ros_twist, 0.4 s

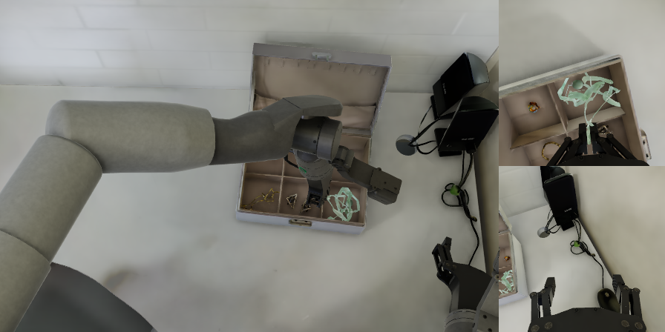R 467 -223 213, 80 11 -59, 14 -99 0, 72. L 488 16 47, 3 -20 -98, -98 -19 0, 5. Camera 156 -27 1119, 27 16 -95, 51 -86 0

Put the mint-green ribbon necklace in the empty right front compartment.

right_twist: {linear: {x: 0.000, y: 0.000, z: 0.000}, angular: {x: 0.00, y: 0.00, z: 0.00}}
right_gripper: {position: 0.072}
left_twist: {linear: {x: 0.002, y: -0.010, z: -0.016}, angular: {x: 0.02, y: 0.03, z: 0.05}}
left_gripper: {position: 0.001}
